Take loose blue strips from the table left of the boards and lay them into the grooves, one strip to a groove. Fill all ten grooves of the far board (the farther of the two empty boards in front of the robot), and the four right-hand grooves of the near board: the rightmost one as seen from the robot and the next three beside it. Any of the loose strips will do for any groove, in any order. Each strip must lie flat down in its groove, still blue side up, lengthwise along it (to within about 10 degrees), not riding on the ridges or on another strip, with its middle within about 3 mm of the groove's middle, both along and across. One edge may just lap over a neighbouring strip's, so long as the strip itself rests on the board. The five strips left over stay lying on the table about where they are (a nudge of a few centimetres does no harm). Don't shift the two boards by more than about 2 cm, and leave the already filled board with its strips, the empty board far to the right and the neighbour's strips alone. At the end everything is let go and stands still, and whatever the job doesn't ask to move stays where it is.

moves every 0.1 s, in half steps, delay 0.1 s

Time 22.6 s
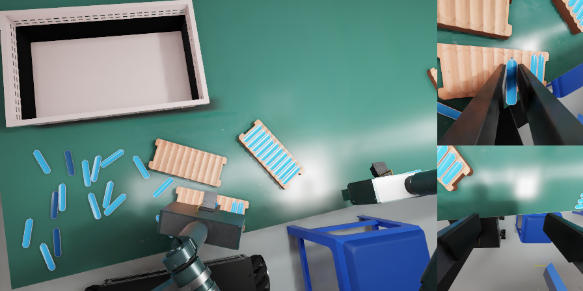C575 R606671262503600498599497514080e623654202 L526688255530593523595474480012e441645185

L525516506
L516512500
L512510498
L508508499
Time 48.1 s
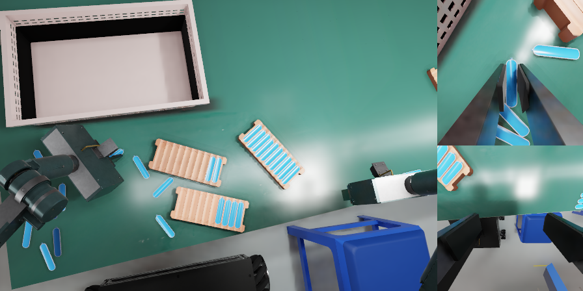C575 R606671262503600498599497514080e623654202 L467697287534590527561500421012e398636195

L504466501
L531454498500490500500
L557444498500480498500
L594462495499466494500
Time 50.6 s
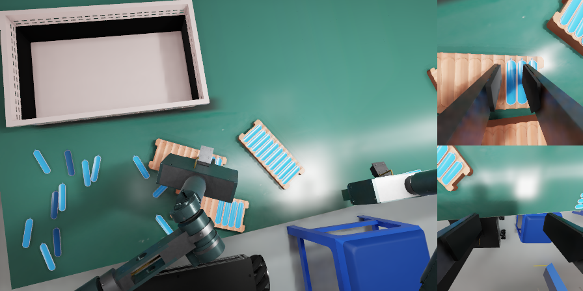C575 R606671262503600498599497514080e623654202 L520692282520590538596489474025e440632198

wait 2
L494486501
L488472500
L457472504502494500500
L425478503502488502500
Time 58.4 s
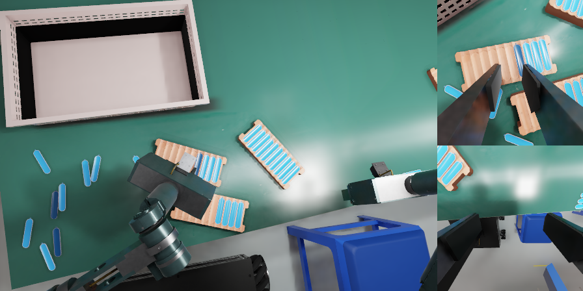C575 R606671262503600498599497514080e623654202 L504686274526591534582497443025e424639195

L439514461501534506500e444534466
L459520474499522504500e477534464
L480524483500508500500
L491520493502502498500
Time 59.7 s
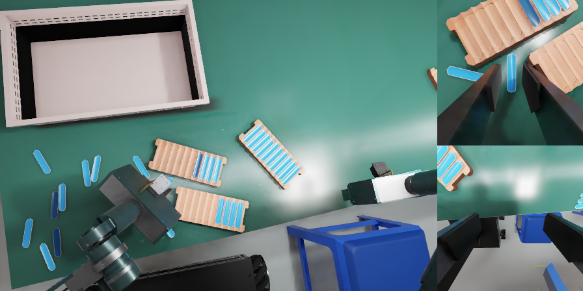C575 R606671262503600498599497514080e623654202 L495692267530590530571500430025e414647187

L500524500
L500520498e512512486
L500514500e514512486
L502508498500500500495
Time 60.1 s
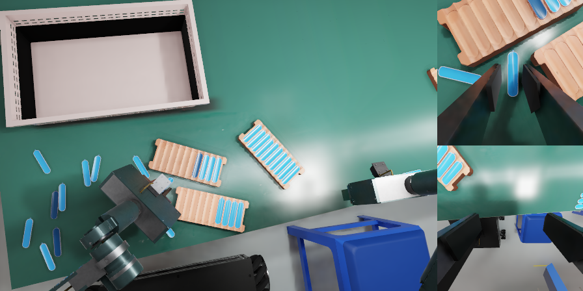C575 R606671262503600498599497514080e623654202 L495696268530590531571500430025e415648185

L500502500500500500495
L500500500500500500494
L500500500500500500494
L500500500500500500494
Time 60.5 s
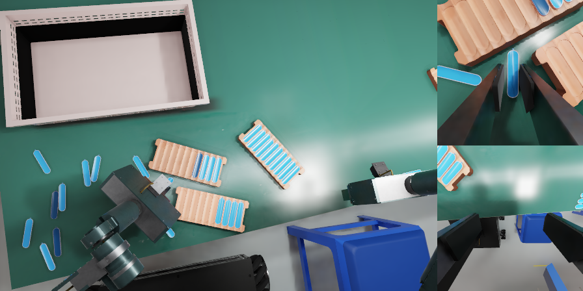C575 R606671262503600498599497514080e623654202 L495697268530590531571500430017e415649185

L500500500500500500494
L500500500500500500495
L500500500500500500495
L500500500500500500495
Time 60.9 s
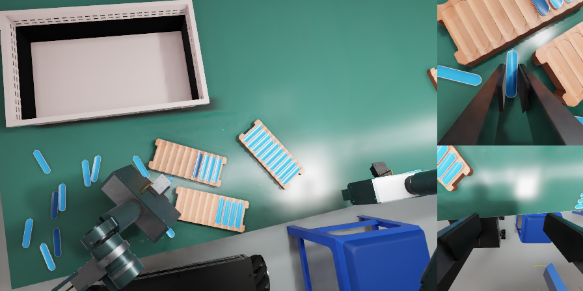C575 R606671262503600498599497514080e623654202 L495697268530590531571500430012e415649185

L500500500500500500495
L500484500500500500507
L502466500
L519452521499476496500
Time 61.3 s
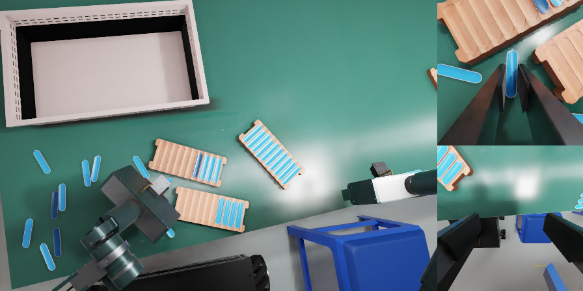C575 R606671262503600498599497514080e623654202 L494695267529591530571500430013e417649185

L533442539497452493500
L553464552497444493500
L562492563497442492500
L548512543497462493500e550460531
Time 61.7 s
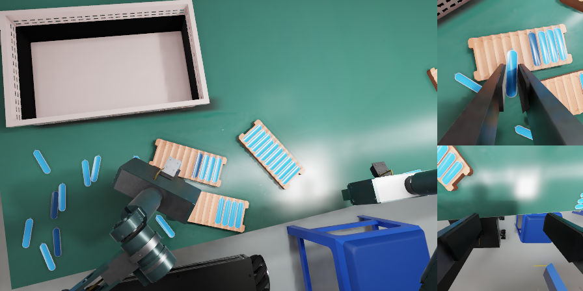C575 R606671262503600498599497514080e623654202 L502687277521590538592495460013e429644189

L531522525498482498500e518466531
L514520514500492502500
L512516500
L515510496
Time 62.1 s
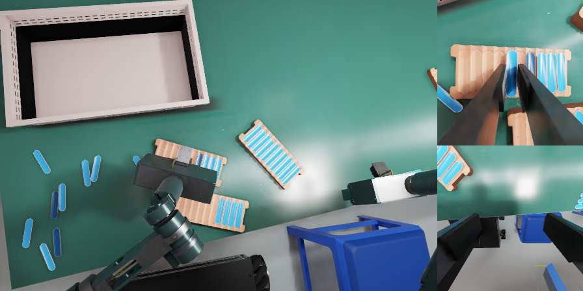C575 R606671262503600498599497514080e623654202 L508691282518590539596493474013e436639193

L512508498e495492509
L508506497e490490511
L502502500
hold
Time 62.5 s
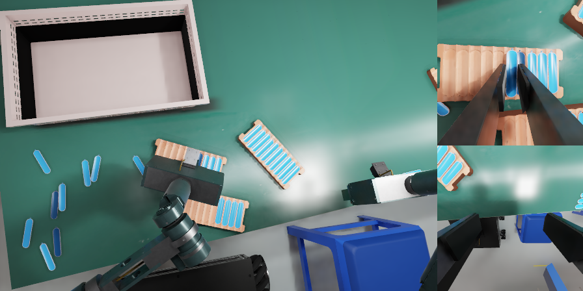C575 R606671262503600498599497514080e623654202 L512692281518590539596492474012e436637195

hold
hold
hold
L500500500500500500514
L500500500500500500512
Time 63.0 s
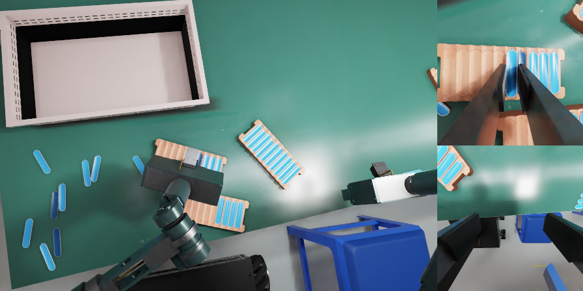C575 R606671262503600498599497514080e623654202 L511692281518590539596493474017e436637195

hold
hold
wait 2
L496488501
L492474501
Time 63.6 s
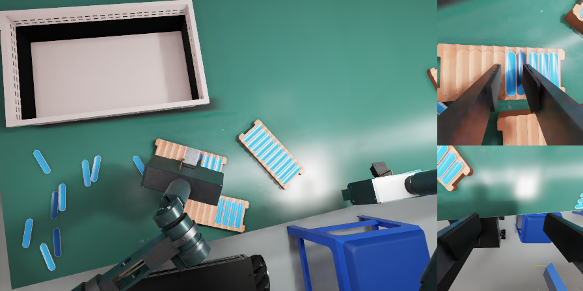C575 R606671262503600498599497514080e623654202 L511692281517590539596493474025e436637195

L463472503500492500500
L435476503500486500500
L404488505500478502500
L386494506500472502500
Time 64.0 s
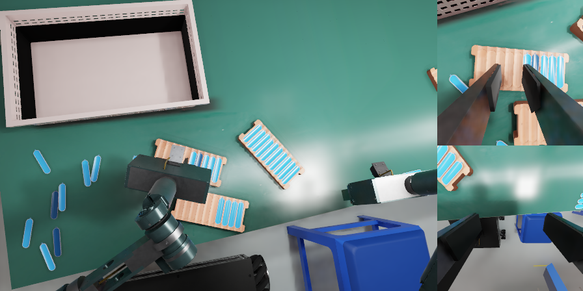C575 R606671262503600498599497514080e623654202 L501686282514590540598493481025e430639194

L380498505500468502500
L376500505497462504500
L376502503497460504500
L378502505499460504500e449506493
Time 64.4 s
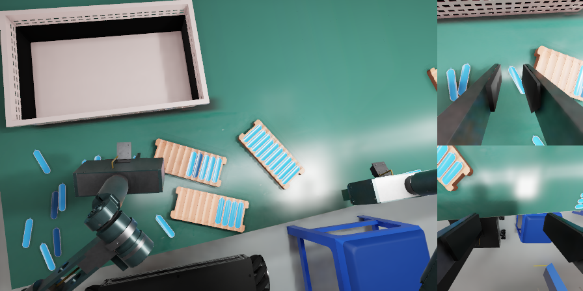C575 R606671262503600498599497514080e623654202 L474686283501591541600495508025e419643191

L378504503497462504500e448502495
L374504504497462504500
L378504505500464502500
L380506503500468502500
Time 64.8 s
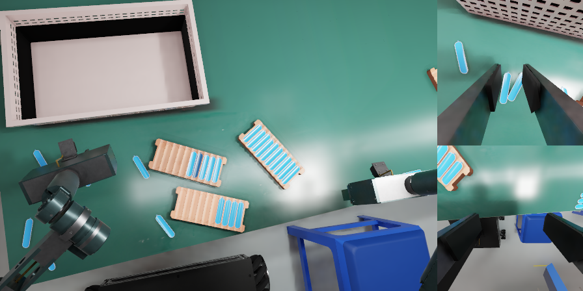C575 R606671262503600498599497514080e623654202 L447687284487591538593498538025e410644189

L399516502500476502500
L419524503500484502500
L448530499498490502500
L472530500
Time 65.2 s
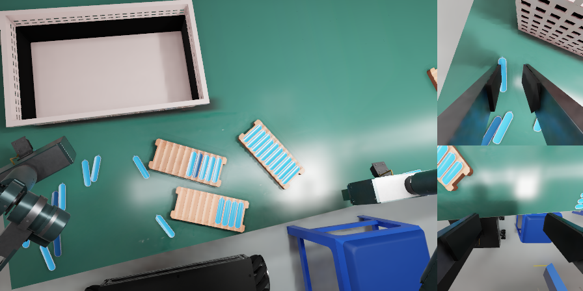C575 R606671262503600498599497514080e623654202 L428690285480591535585499552025e403645187

L488524500502498502500
L498518498
L500510498
hold
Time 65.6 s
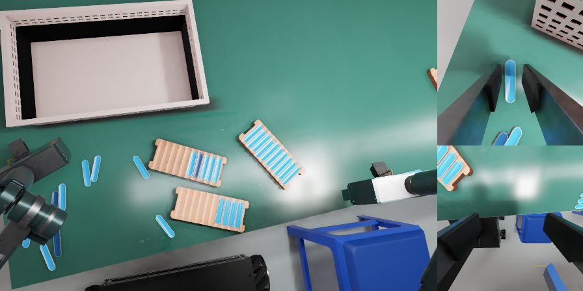C575 R606671262503600498599497514080e623654202 L425694285478591536584499554025e402646185

hold
hold
L500508498502500500500
L498514498
L498516498
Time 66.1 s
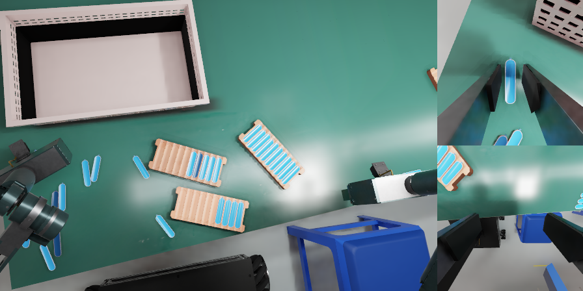C575 R606671262503600498599497514080e623654202 L425696285478591536584499554025e402647185

L500512500
L500506500500498500495
L500502498500498500495
L500502498500500500494
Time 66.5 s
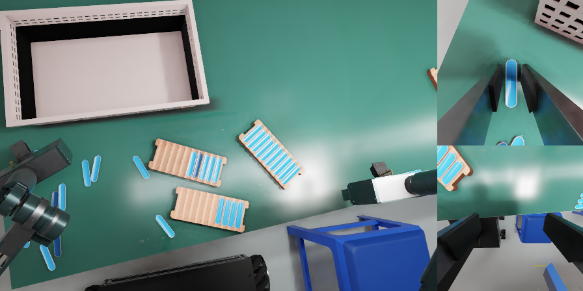C575 R606671262503600498599497514080e623654202 L425697285477590537584499554021e402647184

L500502500500500500494
L500502500500500500494
L500502500500500500494
L500502500500500500495
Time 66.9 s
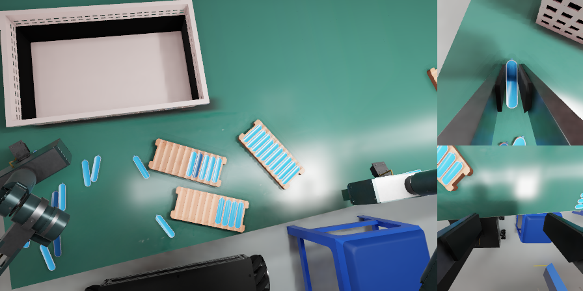C575 R606671262503600498599497514080e623654202 L424697285477590537584499554014e402647184

L502500500500500500495
L500502498498500500495
L500502498500500500495
L500502500500500500507
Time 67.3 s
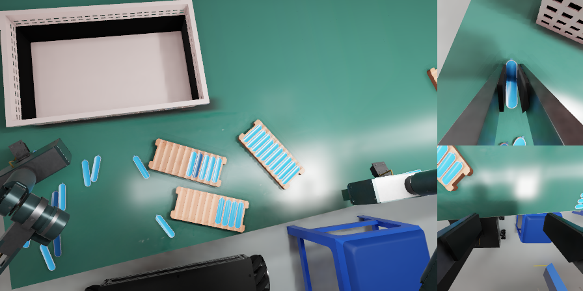C575 R606671262503600498599497514080e623654202 L424697285477590537584500554012e402647184

L502486498
L504468499
L530454502500508498500
L556446504500516498500
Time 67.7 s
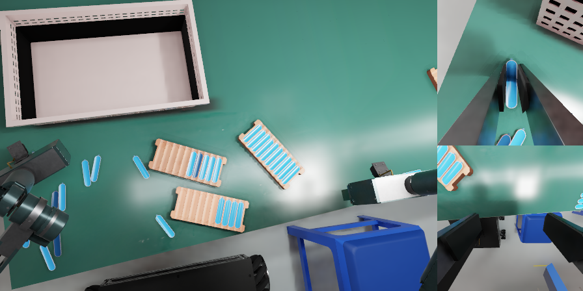C575 R606671262503600498599497514080e623654202 L426692284478591536585500553012e403646186

L594464505502526498500
L622482507503536496500
L631492504501542496500
L633496505501544496500
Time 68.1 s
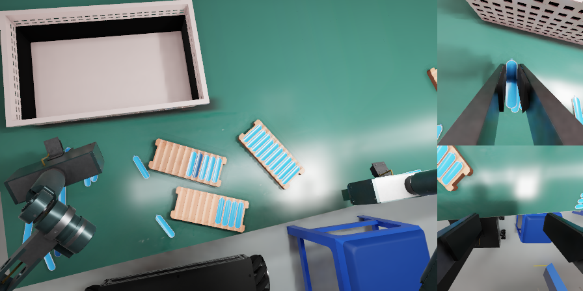C575 R606671262503600498599497514080e623654202 L447687285488591541594498533012e408645189

L633498503501546496500
L631498502501546496500
L631498502501542496500
L631498502500540498500
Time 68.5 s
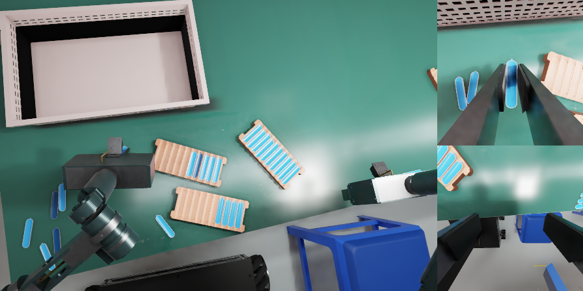C575 R606671262503600498599497514080e623654202 L477687286506591542600494498012e417641193

L615502502500532498500
L600504504500524498500
L570512502500514500500
L544518500500506500500
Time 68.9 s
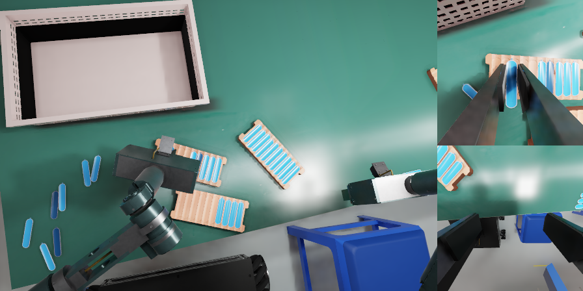C575 R606671262503600498599497514080e623654202 L501688286517590540597493476012e428636197

L529518496
L517514496
L513510496
L513508496
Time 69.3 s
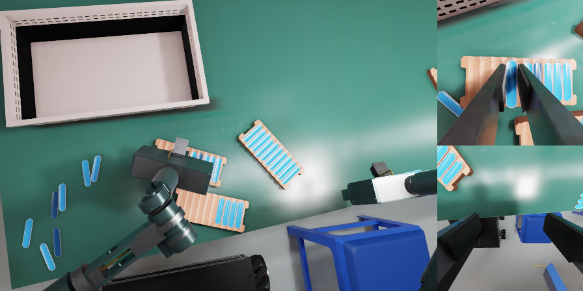C575 R606671262503600498599497514080e623654202 L506691286517590539596493474012e433635198

L508506497
L506506499
L502504500
L500500498
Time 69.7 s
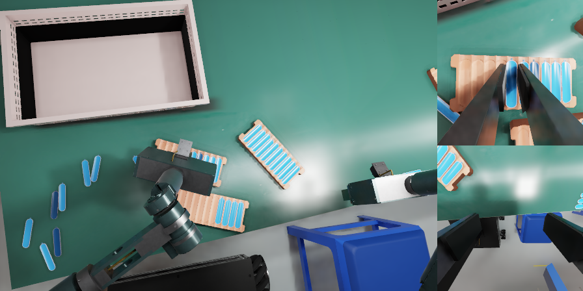C575 R606671262503600498599497514080e623654202 L508692286518590539596493474012e434635198

hold
hold
hold
L502500500
L504500501
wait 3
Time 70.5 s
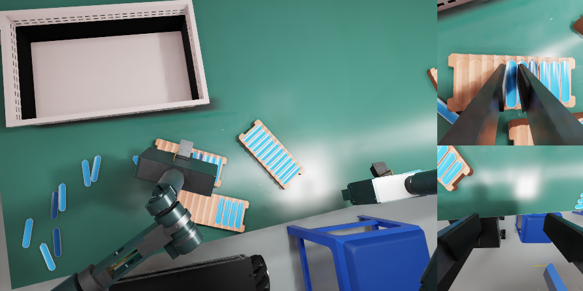C575 R606671262503600498599497514080e623654202 L508692285518590539596493474012e435635197

hold
L500500500500502500514
L500500500500502500512
hold
hold
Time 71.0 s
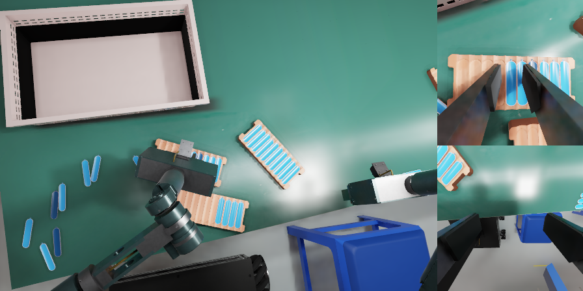C575 R606671262503600498599497514080e623654202 L508692286518590539596493473025e435635197

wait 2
L494486501500496500500
L490470501500492500500
L462470499500468502500
L432476498499446504500
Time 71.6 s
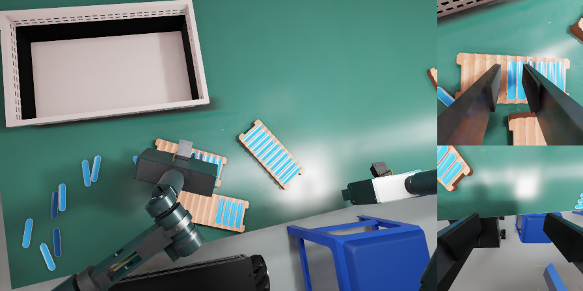C575 R606671262503600498599497514080e623654202 L506689285514591540598493481025e435635198

L428488498499440504500
L428498496497436506500
L428506496497438506500
L426510496497440504500e503486510
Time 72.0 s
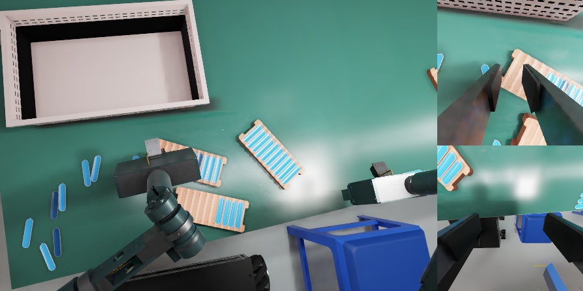C575 R606671262503600498599497514080e623654202 L489686285491591540596497529025e436635197

L448518497498460502500e492488511
L465522501500480502500
L484522500502492502500
L498518500504500503500
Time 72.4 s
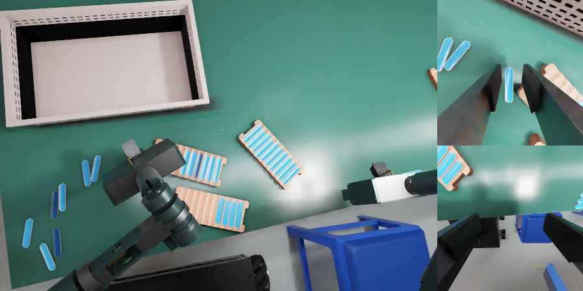C575 R606671262503600498599497514080e623654202 L479690285479591535585499553025e436634198

L500510498
L500504498
hold
hold
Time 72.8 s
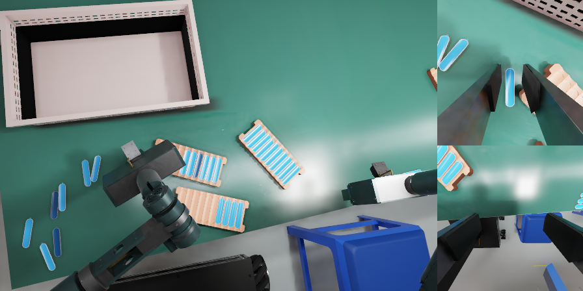C575 R606671262503600498599497514080e623654202 L479692284479591536585499553025e435635197

L498506500
L496510499
L498518498
L500526498
L500522500
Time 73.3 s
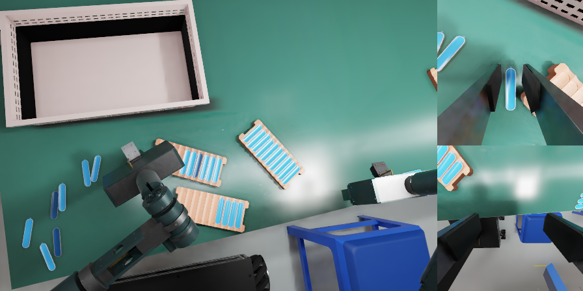C575 R606671262503600498599497514080e623654202 L479695284479591536585499553025e435636196

L500514500
L500506500500500500495
L500502498500500500495
L500502498500500500494
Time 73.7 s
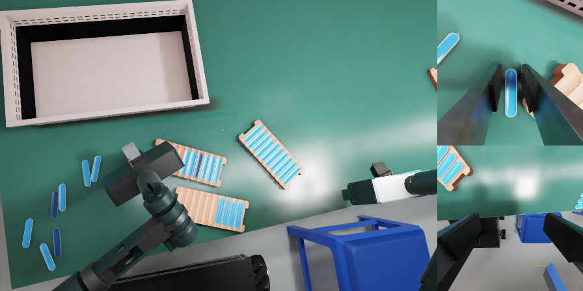C575 R606671262503600498599497514080e623654202 L479697285478590537585499553022e436636196

L500500500500498500494
L500500500500498500494
L500502500500500500494
L502502500500500500495
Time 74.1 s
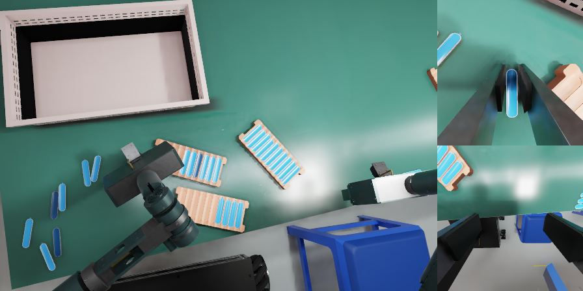C575 R606671262503600498599497514080e623654202 L478697285477590537585499553013e436636196

L502500500500500500495
L500500500500500500495
L500502500500500500495
L500502500500500500507
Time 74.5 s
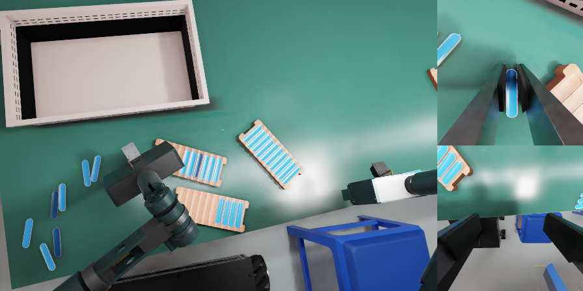C575 R606671262503600498599497514080e623654202 L478697285477590537585500553012e436636196

L502484500
L504468501500502498500
L520454505501528496500e472496510
L535444511501552496500e458496512
